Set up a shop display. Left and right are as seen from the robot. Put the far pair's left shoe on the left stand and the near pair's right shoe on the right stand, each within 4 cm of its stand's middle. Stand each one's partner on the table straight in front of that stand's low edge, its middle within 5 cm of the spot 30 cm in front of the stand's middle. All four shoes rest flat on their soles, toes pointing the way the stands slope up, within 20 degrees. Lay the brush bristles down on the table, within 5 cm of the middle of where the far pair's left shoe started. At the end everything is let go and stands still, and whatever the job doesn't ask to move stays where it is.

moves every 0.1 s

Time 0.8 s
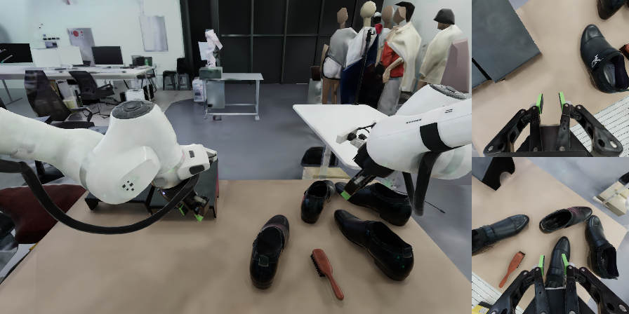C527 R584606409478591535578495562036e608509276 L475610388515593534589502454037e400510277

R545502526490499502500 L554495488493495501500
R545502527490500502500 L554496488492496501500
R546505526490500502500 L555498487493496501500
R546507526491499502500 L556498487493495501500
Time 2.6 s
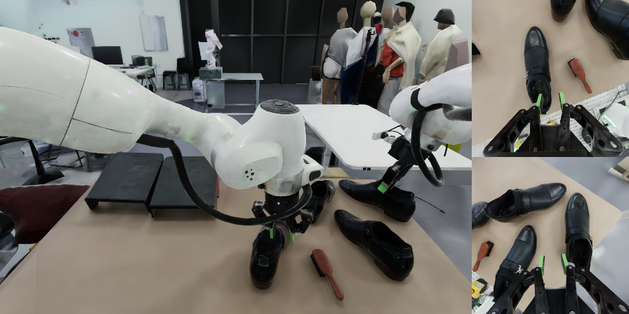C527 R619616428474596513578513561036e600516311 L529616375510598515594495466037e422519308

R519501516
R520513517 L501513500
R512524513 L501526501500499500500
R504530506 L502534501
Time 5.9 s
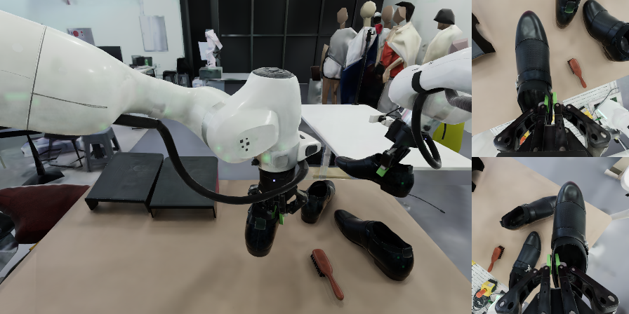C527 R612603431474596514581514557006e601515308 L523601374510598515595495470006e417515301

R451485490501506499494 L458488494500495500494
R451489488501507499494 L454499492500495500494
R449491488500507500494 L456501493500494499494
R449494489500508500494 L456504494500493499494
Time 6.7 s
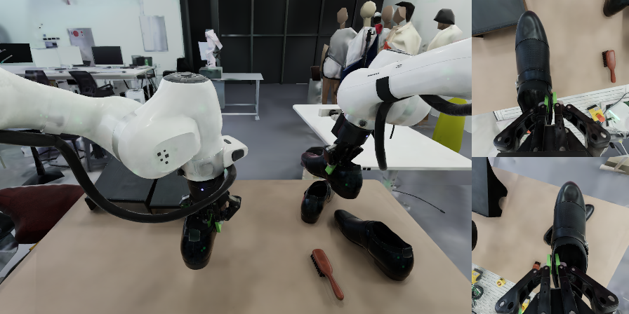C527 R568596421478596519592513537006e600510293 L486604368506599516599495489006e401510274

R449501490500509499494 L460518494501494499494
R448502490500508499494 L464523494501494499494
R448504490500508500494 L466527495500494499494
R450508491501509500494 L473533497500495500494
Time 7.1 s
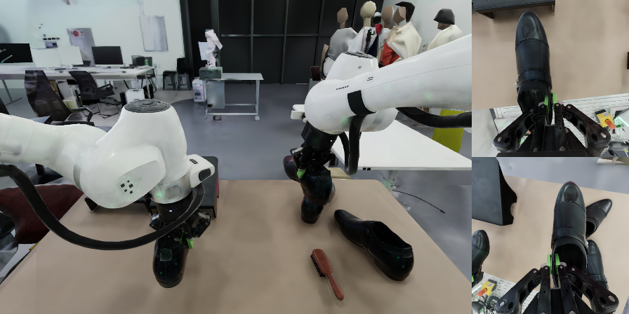C527 R546597417481596522596514525006e596510292 L470614366505599516600495498006e397510267

R450510491501509499494 L479536498501496499494
R449512490501508499494 L489534499501497499494
R450514491500507500494 L496531501
R452519493500507500494 L502521502
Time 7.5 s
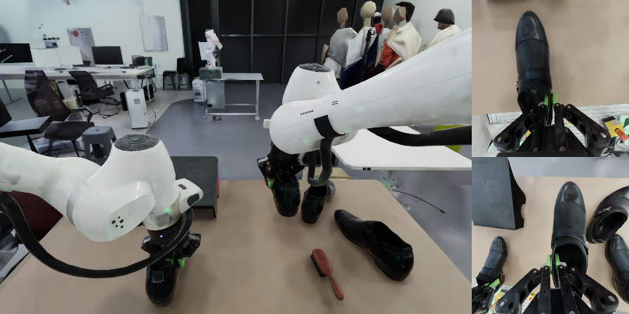C527 R525602411484596524598513514006e591511295 L465628365505598517600494502006e398510269

R453523493501507500494 L502515503
R456529493501506500494 L501506502501499500531
R459533493501506500494 L501503501501499500531
R471536497500505499494 L501500501500500500529
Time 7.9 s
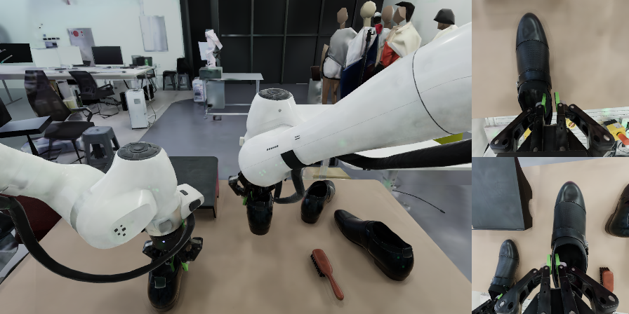C527 R507615408486596525599513505006e582514301 L466631365505598517600494502021e400510271

R478537499501504500494 L500501500500500500520
R490532501 L500501500500500500511
R496528501501501500494
R499520500
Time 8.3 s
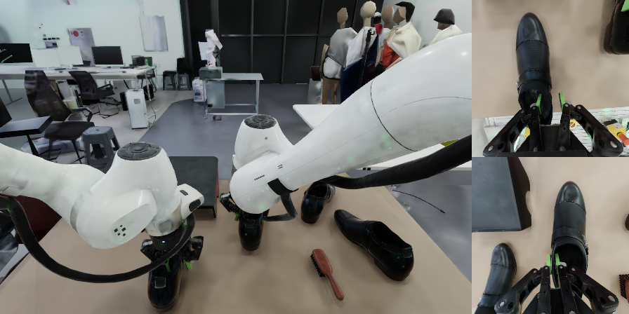C527 R503628407487596526599513502006e577517306 L466631365505598517600494502037e400510271

R499514500
R499507500500500500530
R500504500500500500530
R500502501500500500528
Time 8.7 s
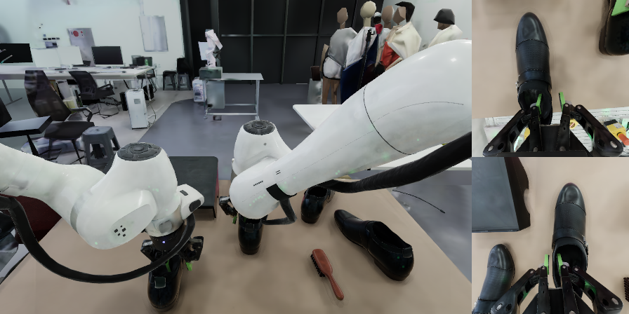C527 R502630407487596526599513502020e576518307 L466631365505598517600494502037e400510271

R501503500500500500520
R501503500500500500512
R500503499500500500505
R500503499
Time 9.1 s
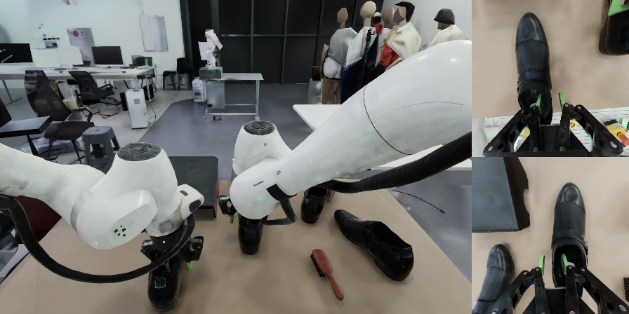C527 R502630407487596526599513502036e576518307 L466631365505598517600494502037e399510271

R500502500
hold
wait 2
R500485500 L500485500
R500470500 L500470500
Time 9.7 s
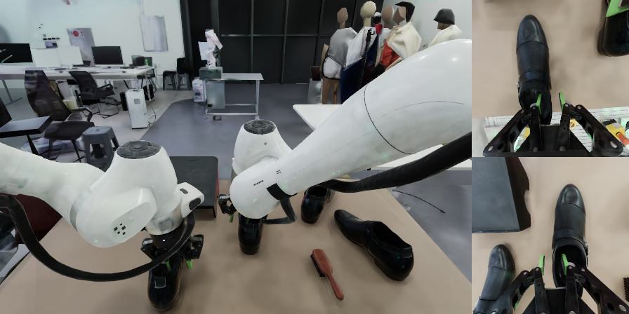C527 R502627408487595527599513501036e577518307 L466628366506598518600494502037e399510271

R511459502499503499500 L505460506499500502500
R522462504498505498500 L511464511497500503500
R537472511498508497500 L521477524496500504500
R546478514499509496500 L526484531496501504500
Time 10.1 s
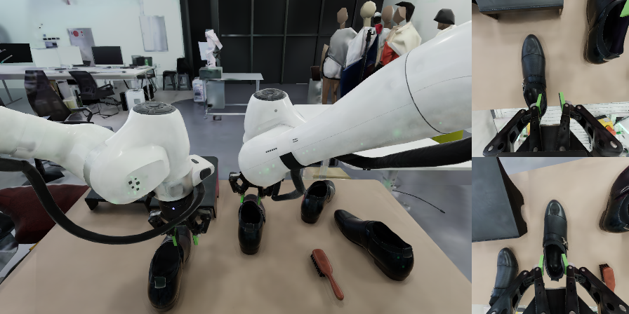C527 R514613411492596526599510492036e583514302 L472615372502599515600498502037e400510274

R551485516499511495500 L530491533495501504500
R551489516498512495500 L529492532495500505500
R551493516497512495500 L529495533495500506500
R552494516498513495500 L530496533496501506500
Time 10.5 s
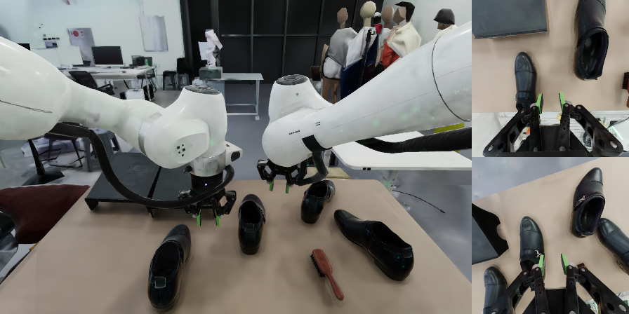C527 R536609419504597524596503474036e587513302 L484613386495600509600505501037e409513295

R552497516498513494500 L530498533495501505500
R551499516498513494500 L529499533495500505500
R551501517498512495500 L529500532496500504500
R552503518498511496500 L530501533497501504500
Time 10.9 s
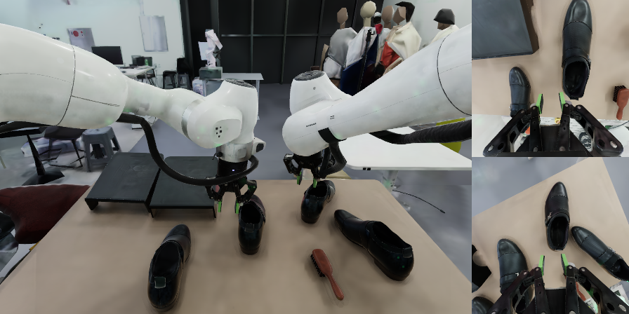C527 R559609426515597520590495456036e588514305 L496614400489599503599511500037e418522316

R548507516499510496500 L523504525497501503500
R544510515499508496500 L518506520498500502500
R530515510499506498500 L508503509
R519517507499504499500 L502498502
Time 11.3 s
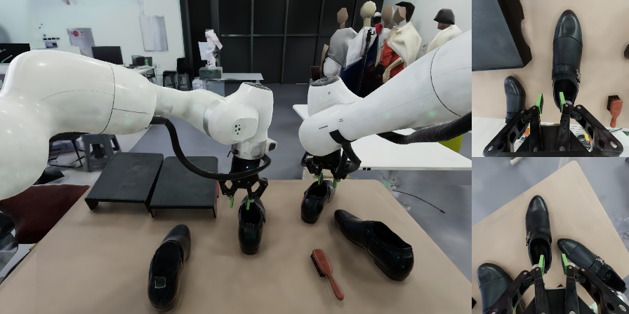C527 R576614432522596517584490446036e589516309 L502617407487599501599513499037e424530325

R506510503 L498495498
R500502500 L499497498
R499497500 L499499498
R499498499 L500498499
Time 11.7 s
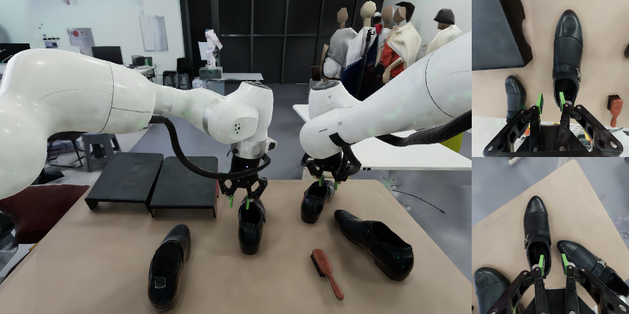C527 R576616432522596517583490445036e588517311 L502617407487599501599513499037e424530325

L500498499
hold
hold
hold
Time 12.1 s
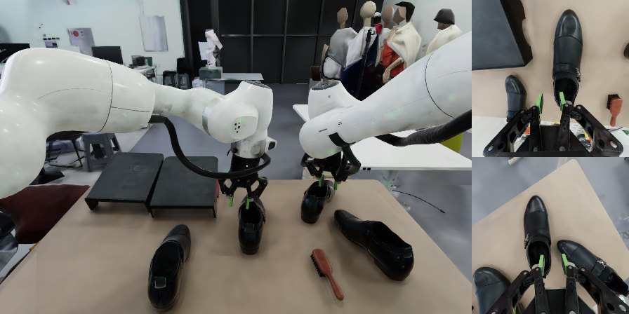C527 R576616432522596516583490445036e588517311 L502616407487599501599513499037e424530325

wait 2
R500513500 L500513500
R500526500 L500526500
R500534501 L501534501
R500531501 L500532502
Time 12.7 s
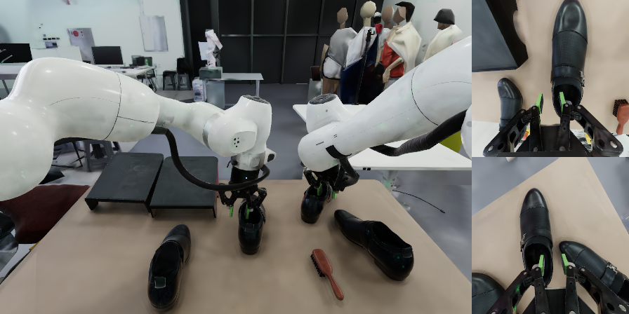C527 R576626432522596516583490445036e587518314 L501627406487599500599513499037e424531326

R501520500501500501464 L500520502501500501464
R500514500501500500464 L500514502501500501464
R501507500500500500466 L501507502501500500466
R500504501500500500475 L501504502500500500476
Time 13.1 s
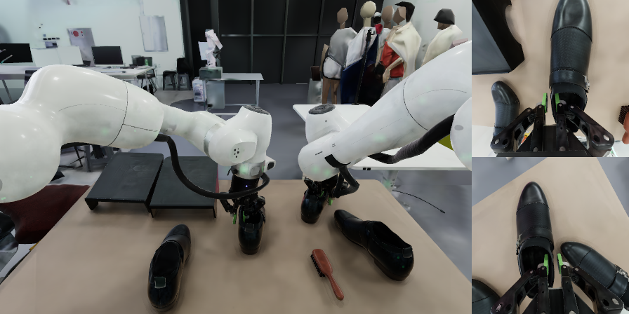C527 R576631432522596516583490445013e586519315 L501632406487599501599513499012e425532327

R500495501500500500483 L500496501500500500485
R500489501500500500491 L500489501500500500494
R500475500500500500495 L500475501501499500494
R500464500501499501495 L501464501500500500494
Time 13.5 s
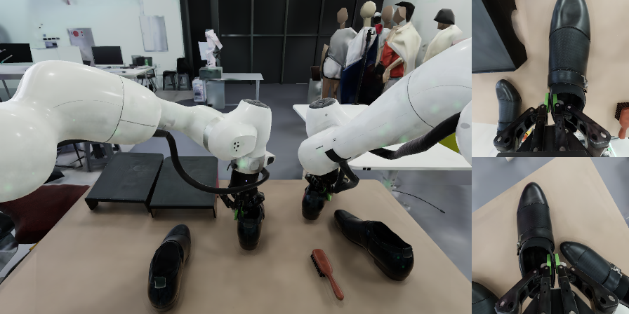C527 R576625432522596516583490445006e587519314 L501625407487599501599513499007e425531326

R500465499500499500495 L501466500
R500475499 L501476500
R499490501 L501491501
R500496502 L501496500
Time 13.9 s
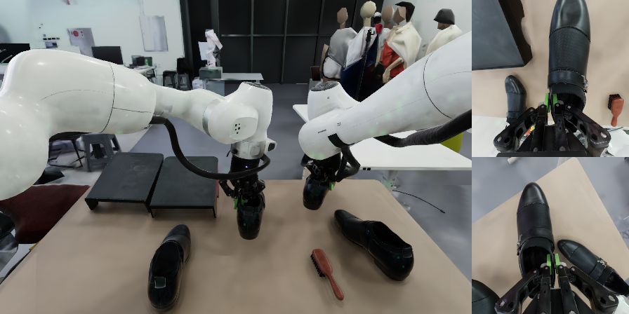C527 R576617432522596516583490446006e588517311 L501617407487599500599513499007e424530325

hold
hold
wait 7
R484500499500498500495 L498485500
R469500498500495500495 L497471500
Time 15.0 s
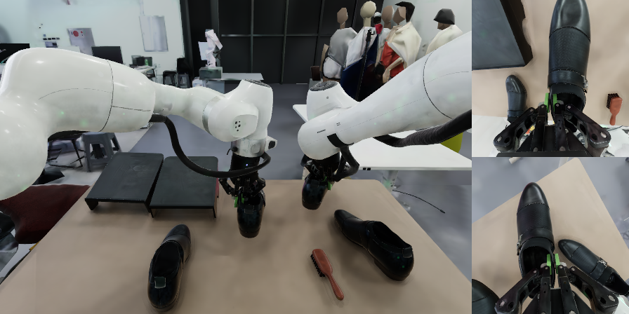C527 R572616432521596517585490448006e587517311 L501614407487599501599513499007e424529324

R455500497500492500495 L486456496
R456501497500491499495 L477455493
R457502498500489499495 L462469489
R455503498500488499495 L453483487
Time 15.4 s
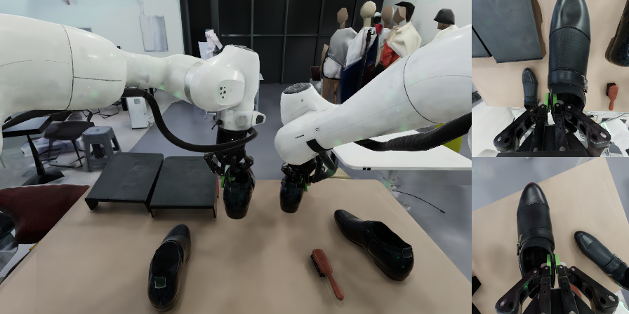C527 R553617430519596520592490462006e583518311 L490597404486599500599514499007e418522315

R455504498500488499495 L448499484
R456505498500488499495 L449502485
R456506499500488500495 L449504485
R456508499500488500495 L449504485
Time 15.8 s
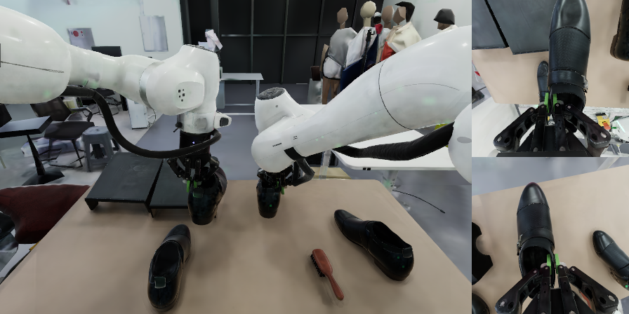C527 R534619429516596523597489480006e578520313 L468597397486599500599514499007e408513300

R457512499499489499495 L449505485
R458514498499491499495 L449506485
R470518500500494499495 L449507486
R481521500500496500495 L449507486
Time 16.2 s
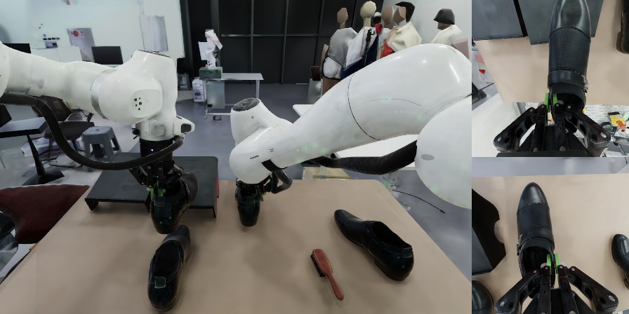C527 R519625428514596524599488492006e572524317 L446599391487599500599513499007e401510286

R494520501 L449508485
R498516501 L449508485
R500507500500500500531 L450510486
R499503500500500500531 L450511486
